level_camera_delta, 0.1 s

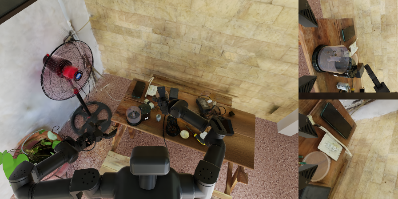R 85 1102 767, -15 63 76, 98 -3 21, 58. L -247 1105 521, 58 42 70, 77 0 -64, 99. Camera 1244, 1 83 55, 100 -1 0

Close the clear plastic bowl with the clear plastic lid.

R516508515502505501501 L500500500500500500499
